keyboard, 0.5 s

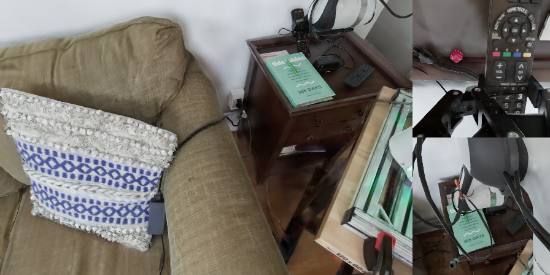R 392 521 898, -11 86 49, -97 1 -22, 51. Camera 593, 0 82 57, 100 0 0

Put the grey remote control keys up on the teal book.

> d4 r2 w2 i1 x40
